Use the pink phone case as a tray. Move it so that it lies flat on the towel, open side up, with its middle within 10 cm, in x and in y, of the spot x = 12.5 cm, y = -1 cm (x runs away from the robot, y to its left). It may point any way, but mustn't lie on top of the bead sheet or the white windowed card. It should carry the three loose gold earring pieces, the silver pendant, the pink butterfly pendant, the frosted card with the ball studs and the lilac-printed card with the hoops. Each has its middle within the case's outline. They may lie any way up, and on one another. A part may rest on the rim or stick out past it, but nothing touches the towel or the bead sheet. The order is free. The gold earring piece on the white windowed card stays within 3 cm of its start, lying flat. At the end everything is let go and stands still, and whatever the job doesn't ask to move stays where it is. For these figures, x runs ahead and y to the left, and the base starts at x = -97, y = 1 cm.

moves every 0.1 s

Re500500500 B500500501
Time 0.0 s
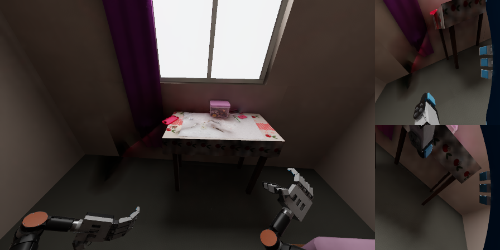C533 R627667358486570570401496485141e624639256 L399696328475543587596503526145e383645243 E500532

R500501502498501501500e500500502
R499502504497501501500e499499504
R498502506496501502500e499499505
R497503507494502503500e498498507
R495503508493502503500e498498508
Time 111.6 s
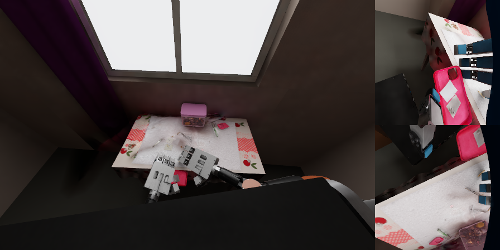C549 R516671318537591518540502408142e620629285 L470675310463592513474477594063e401637225 E492549

R502501487499500501500
R501501486
R501501488499499500500
R501500487
R501500486499500500500e501506484
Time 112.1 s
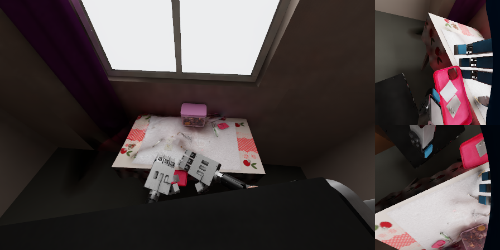C549 R517671310537591517540501409142e621631281 L470675310463592513474477594063e401637225 E492549

R500501487498500501500e501506484
R500501487
R500500487
R500500489499499500500
R500501490
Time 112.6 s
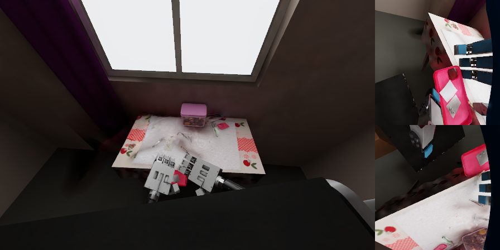C549 R517671304536592515541499409141e621633276 L470675310463592513474477594063e401637225 E492549

R500501490e501504486
R500500490e500504485
R500500492
R501494495
R501488496
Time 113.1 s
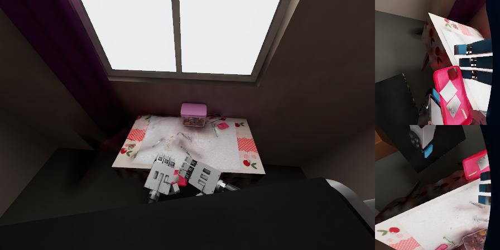C549 R518670300536592515541499409141e621635272 L470675310463592513474477594063e401637225 E492549

R506485501
R512484505e510500495
R508492504e507501493
hold
hold
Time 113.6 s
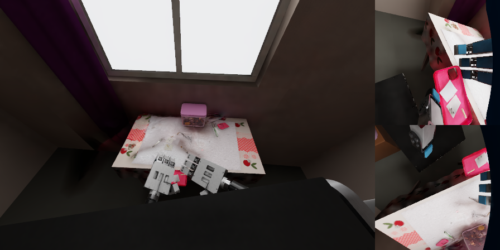C549 R521665301536592515541499409141e623634271 L470675310463592513474477594063e401637225 E492549

hold
R500499506
R500499512
R500499514
R500499514501501499500
R500499514e496501498
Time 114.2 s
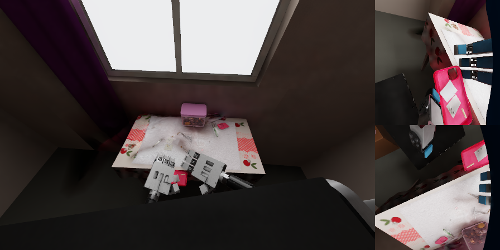C549 R521665307537592515541499409141e623634274 L470675310463592513474477594063e401637225 E492549

R499499514e497501497
R500499513500501499500
R500499509
R499499509
R499499513501501500500
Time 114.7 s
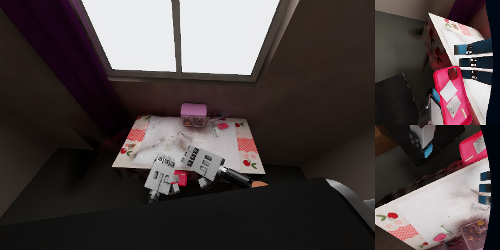C549 R521665314538591515540499408141e622633276 L470675310463592513474477594063e401637225 E492549

R500499514e497500501
R500499514501500499500
R499499513
R499498514501501499500
R499499514
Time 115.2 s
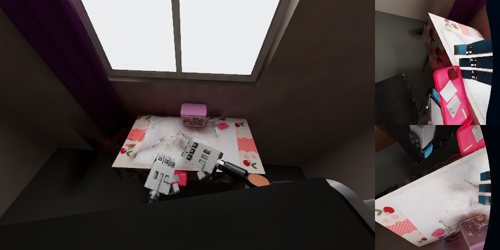C549 R521665321540590516539500408141e620632279 L470675310463592513474477594063e401637225 E492549

R499499509
R498499509501501499500e494501499
R496499512e490501500
R495499512501502499500
R496499513501503498500
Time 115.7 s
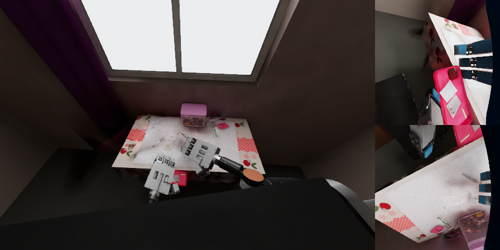C549 R519664327542589517536501407141e616632280 L470675310463592513474477594063e401637225 E492549

R495499513501502499500
R495498513501502499500
R496499513501502498500
R497499509
R496499508501501499500
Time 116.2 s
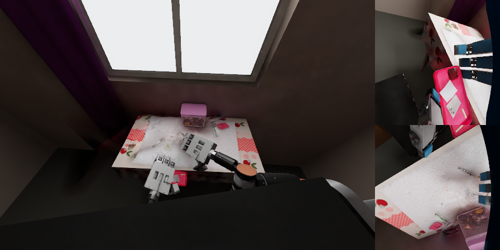C549 R517664333545588517533501406141e612631284 L470675310463592513474477594063e401637225 E492549

R493499511501502499500
R492498512501503499500
R493499512502503498500
R493499511502502498500
R493499511501502498500
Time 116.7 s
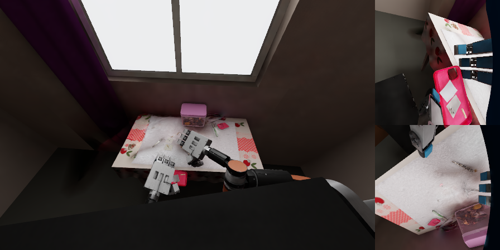C549 R513664340549586517529503404141e605629287 L470675310463592513474477594063e401637225 E492549

R493499512501502498500
R495498508e493493510
R495499508501502499500e493493510
R494499512502503498500
R493499511502502498500
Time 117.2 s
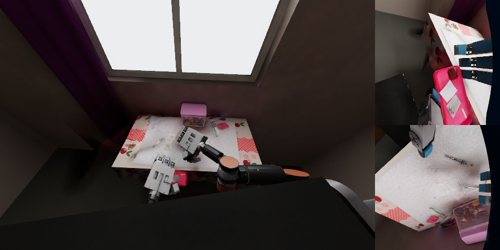C549 R510664346552584516524504403141e599625291 L470675310463592513474477594063e401637225 E492549

R493499511501502498500
R492499512501502498500
R492499512501502499500e489489511
R494499510501502499500e491488512
R496498509502502498500
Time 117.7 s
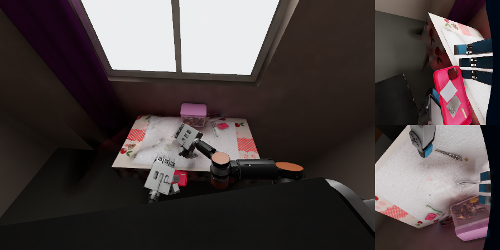C549 R507664351555582515521504402141e594621295 L470675310463592513474477594063e401637225 E492549

R496499508
R495500508501501499500
R496501508
R496501506e496491509
R497500506501501499500e496490510
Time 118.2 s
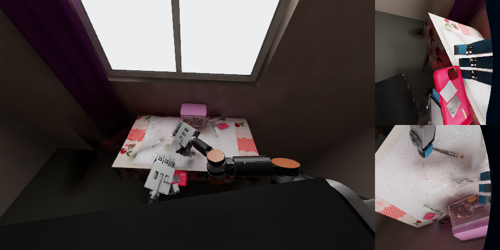C549 R505664355556581515519505402141e590618297 L470675310463592513474477594063e401637225 E492549

R498499507
R497500505
R498500505
R498500504501501500500
R498500504e496491507
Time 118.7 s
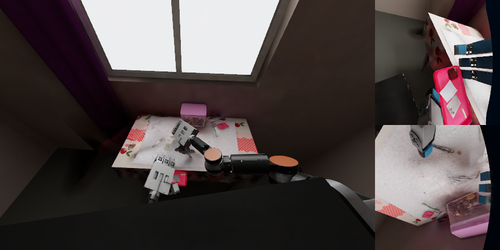C549 R503665358557581515517506402141e587616299 L470675310463592513474477594063e401637225 E492549

R498500503e497490509
R499499504501500499500
R499500503
R498500503
R499500502500501499500
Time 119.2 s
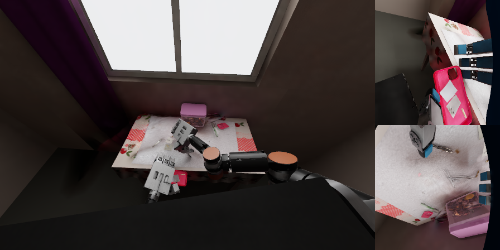C549 R503665360558580515517507402141e586613301 L470675310463592513474477594063e401637225 E492549

R499500502e497493505
R498500502e498493506
R499499503
R499500502
R499500502
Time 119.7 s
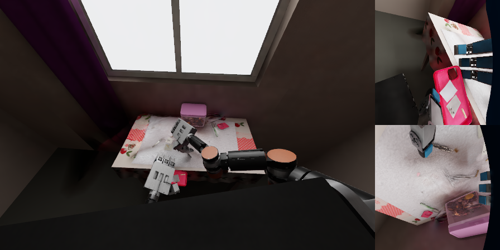C549 R502665361558580515516507402141e585611302 L470675310463592513474477594063e401637225 E492549

R499500502
R499500502
R499500502501501500500
R499500502
Re498495504
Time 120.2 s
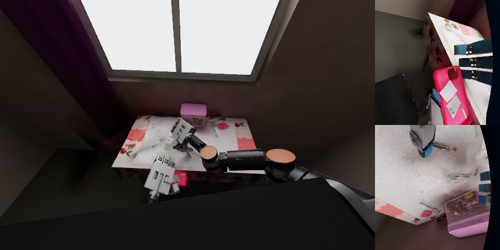C549 R502665362558580515515507401141e584611302 L470675310463592513474477594063e401637225 E492549

Re499495504
R500499501
hold
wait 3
R500501501
R500502501
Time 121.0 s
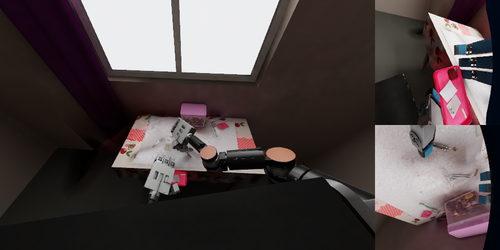C549 R502666362559580515515507401141e584610303 L470675310463592513474477594063e401637225 E492549

R501503500
R500503500
R500503500
R500502500
R500502500
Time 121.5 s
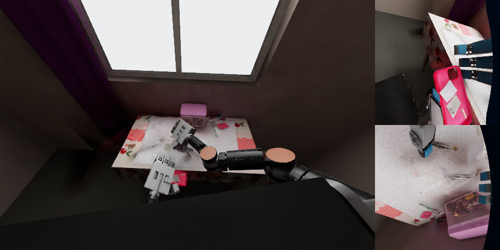C549 R502667362559580515515507401141e584610302 L470675310463592513474477594063e401637225 E492549

R500503500
R500503500
R501502500
R501502499
hold
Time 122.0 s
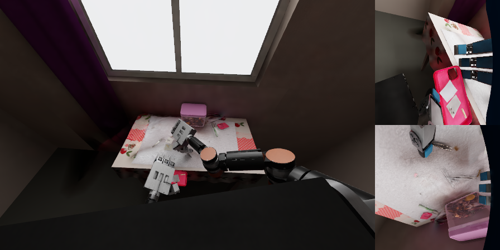C549 R502668362559580515516507401141e584611302 L470675310463592513474477594063e401637225 E492549

R500501500
R500502500e499496503
R500502500e499496503
R500501501
hold
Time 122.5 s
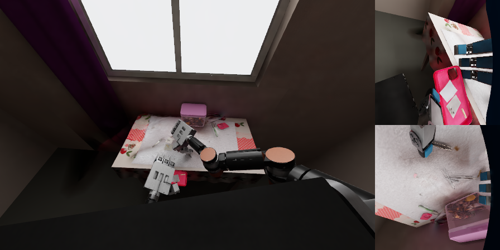C549 R502669362559580515516508402141e584610303 L470675310463592513474477594063e401637225 E492549

hold
hold
hold
R500501500
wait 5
R501502497
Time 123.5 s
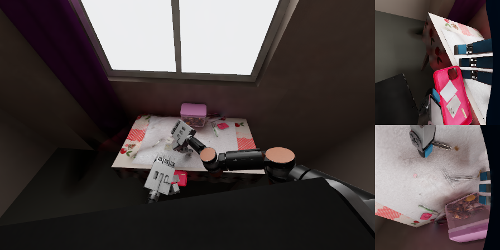C549 R502669362559580516516508402141e584610302 L470675310463592513474477594063e401637225 E492549

R503502494
R505502490
R506501488
R504501492
R506501493499499500500
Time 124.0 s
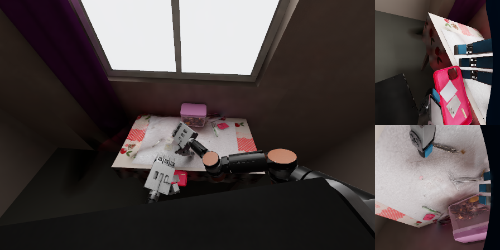C549 R504670358559579516516508402142e587612302 L470675310463592513474477594063e401637225 E492549

R510500492498498501500
R511501492
R511501492499498501500
R511501491499497501500
R511501492499498501500
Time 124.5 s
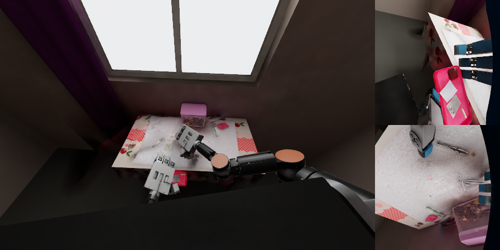C549 R510670353556581517520506402142e596615303 L470675310463592513474477594063e401637225 E492549

R509501491498498502500
R507500489498498502500
R506500490498498501500
R505501490498497502500
R505501488498497502500
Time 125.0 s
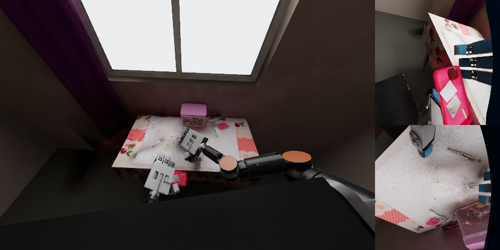C549 R513670347552584517525504403142e604617303 L470675310463592513474477594063e401637225 E492549

R504501491498498501500
R500501490498498502500
R497500487498497502500
R498500491499497501500
R497501492499498501500
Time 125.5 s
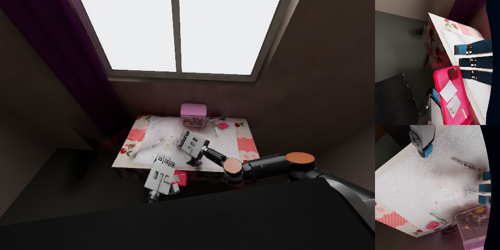C549 R513670342549585517529502404142e607618302 L470675310463592513474477594063e401637225 E492549

R494501489498497502500
R495501492498498501500
R498501492498498501500
R497501487498496502500
R500500500500500500500 B500500500
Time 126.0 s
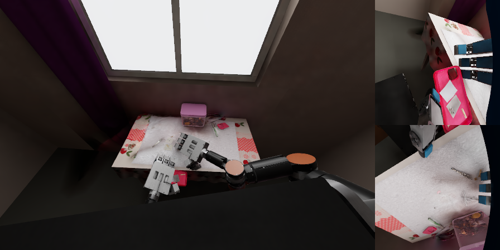C549 R510670337546587517534500406141e608618302 L470675310463592513474477594063e401637225 E492549

R500500500500500500500
R501503504
R501501504
R501499501
R501498500
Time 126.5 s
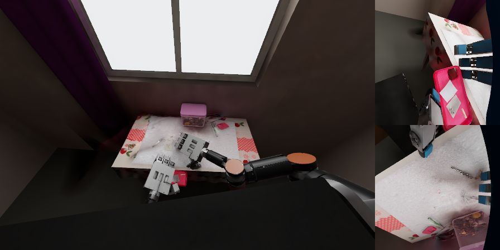C549 R510670338546587517534500406141e608618302 L470675310463592513474477594063e401637225 E492549

hold
hold
R499487500
R499475499500502499500
R498484499
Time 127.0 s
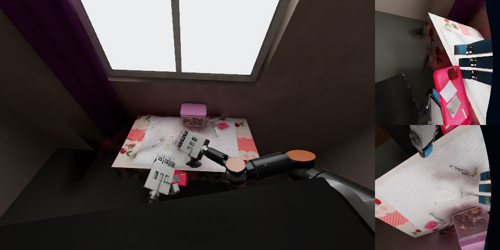C549 R510664338547587516533500406141e607616304 L470675310463592513474477594063e401637225 E492549

R498496499
hold
hold
R500502501
R500504501500499501500
R501505500
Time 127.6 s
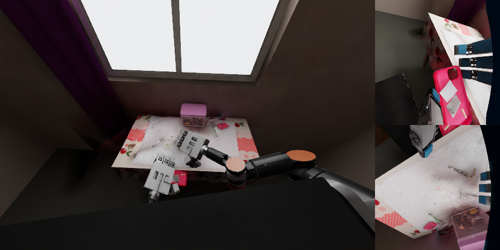C549 R510664338546587516534500406141e607616304 L470675310463592513474477594063e401637225 E492549

R502505500
R501504500
R501504501
R501503500499499500500
R500503500
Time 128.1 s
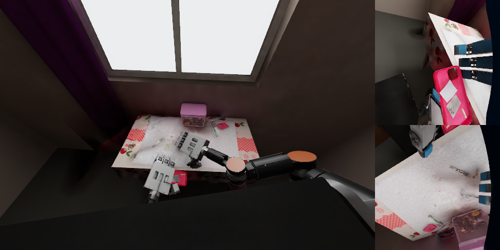C549 R511667338546587516534499406141e608617304 L470675310463592513474477594063e401637225 E492549

R500502501
R501502500
R500502500
R500502500
R501502500
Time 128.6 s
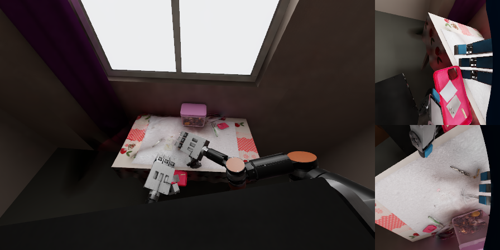C549 R511668338546587516534499406141e608617303 L470675310463592513474477594063e401637225 E492549

R501503500
hold
R500501500
R500502500
R500503500
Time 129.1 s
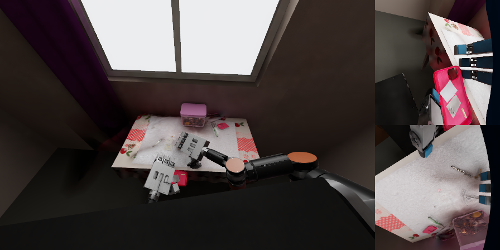C549 R511669338546587516534499406141e609617303 L470675310463592513474477594063e401637225 E492549

R500502500
R500501499
hold
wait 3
R500501500
hold
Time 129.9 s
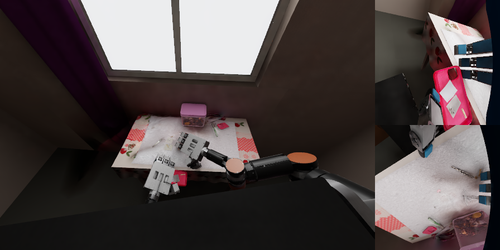C549 R511669338546587516534499406141e609618303 L470675310463592513474477594063e401637225 E492549

hold
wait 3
R501501498500499500500
R502502496
R502502491499499501500
R502502487499499502500
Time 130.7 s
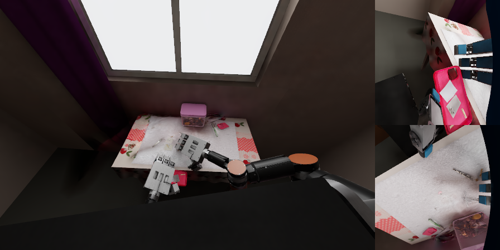C549 R511670336545588517536500407142e610619302 L470675310463592513474477594063e401637225 E492549

R503502487
R504502487500499502500
R503502489
R504502489500499501500
R504502487
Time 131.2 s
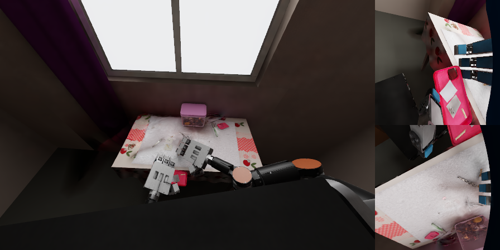C549 R513671329541589518537501407142e614622298 L470675310463592513474477594063e401637225 E492549

R504502489499500501500
R503502489499499502500
R504502488
R505502489500499501500
R504502488
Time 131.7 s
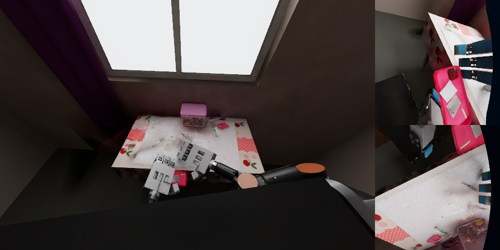C549 R515671323539591518539502408142e618624294 L470675310463592513474477594063e401637225 E492549

R505502487499500501500
R504501489
R503501489
R502501487499499501500e504507488
R502501488e505506488
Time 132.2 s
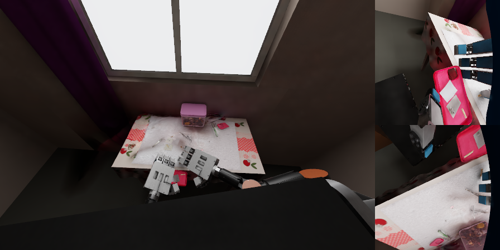C549 R516672316537591517540501408142e620627290 L470675310463592513474477594063e401637225 E492549

R502501488
R502500487
R501500488499499500500
R501500488
R501500487499500500500e502506487
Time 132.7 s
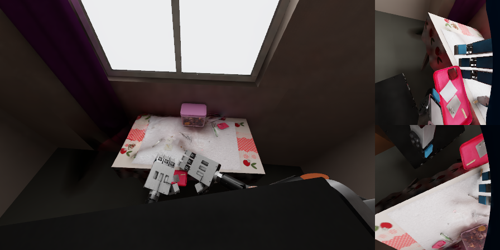C549 R517672310537592517540501408142e621629286 L470675310463592513474477594063e401637225 E492549

R500501489e502506486
R500501488498500501500
R500500487
R500500490
R500500490499499500500
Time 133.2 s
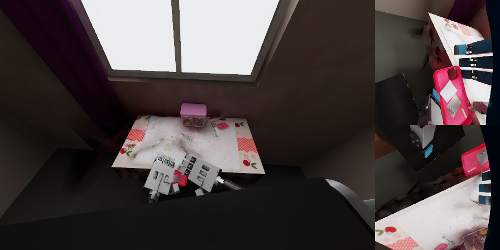C549 R517672304536592515541499409141e621631281 L470675310463592513474477594063e401637225 E492549

R500501489e502505487
R500500491e502506485
R500500494
R501493496
R502486497
